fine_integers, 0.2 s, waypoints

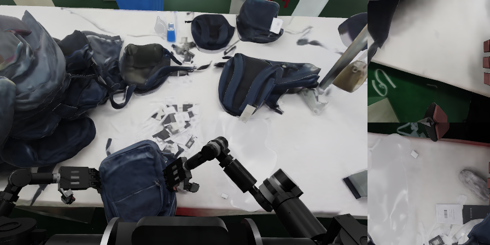R 337 -37 176, -73 -14 -67, 60 33 -72, 110, tips -37 85 165, 37 205 224, 33 232 199, 34 250 167. L 287 547 152, -71 -33 -63, -70 22 68, 111, tips -32 -92 164, 29 -211 209, 24 -239 185, 22 -256 153. Camera 28 -8 1390, 49 1 -87, 1 -100 0
33718,-3701,17564,-13431,-20376,7598,11039,-3699,8541,16527,3679,20486,22360,3296,23206,19942,3402,25035,16716,28665,54684,15161,15413,-16664,-3291,11132,-3246,-9218,16368,2881,-21116,20894,2355,-23861,18533,2163,-25628,15345

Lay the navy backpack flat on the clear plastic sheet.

34267,-7194,17564,-13460,-20333,7550,11232,-3713,8524,16548,3644,20416,22298,3170,23103,19863,3460,25026,16703,29222,50692,15161,15429,-16601,-3143,11211,-3231,-9204,16409,3001,-21084,20854,2278,-23782,18481,2240,-25528,15259
